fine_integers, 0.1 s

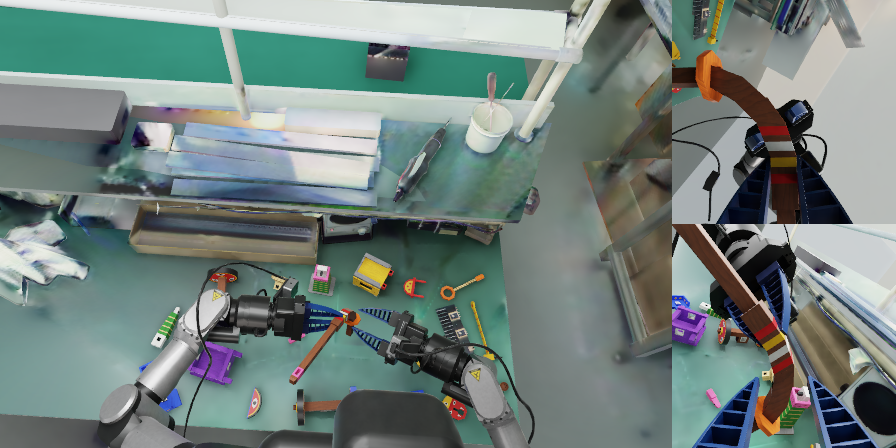R 352 -11 279, 41 90 -17, 84 -29 46, 41. L 343 47 301, 3 -100 -9, 50 -7 86, 20. Camera 57 56 1356, 45 1 -89, 6 -100 2
35151,-1122,27878,-14609,-15518,-16939,4092,34282,4747,30060,16132,4518,-3732,2005

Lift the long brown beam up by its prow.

35931,332,27497,-14612,-15536,-16935,4668,34295,4762,30088,16117,4519,-3718,546
